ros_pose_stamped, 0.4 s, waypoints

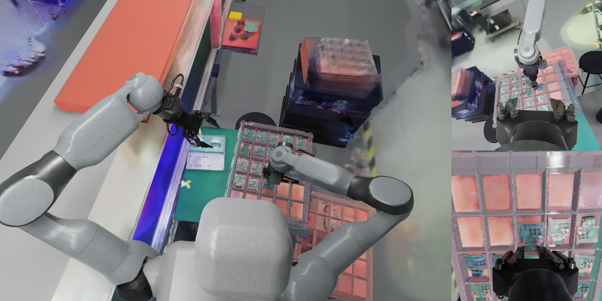R 466 -201 90, 17 -2 -99, 15 99 0, 28. L 427 49 485, 7 -65 -75, -92 25 -30, 73. Camera -49 -9 1244, 49 2 -87, 7 -100 2
right_pose: {position: {x: 0.4656, y: -0.2006, z: 0.0902}, orientation: {x: 0.073, y: 0.994, z: -0.004, w: 0.086}}
right_gripper: {position: 0.0282}
left_pose: {position: {x: 0.4274, y: 0.0488, z: 0.4847}, orientation: {x: 0.530, y: -0.772, z: 0.308, w: 0.169}}
left_gripper: {position: 0.0728}

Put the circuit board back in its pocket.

right_pose: {position: {x: 0.4652, y: -0.2022, z: 0.0631}, orientation: {x: 0.072, y: 0.994, z: -0.004, w: 0.086}}
right_gripper: {position: 0.0000}
left_pose: {position: {x: 0.4274, y: 0.0488, z: 0.4847}, orientation: {x: 0.531, y: -0.772, z: 0.307, w: 0.169}}
left_gripper: {position: 0.0744}
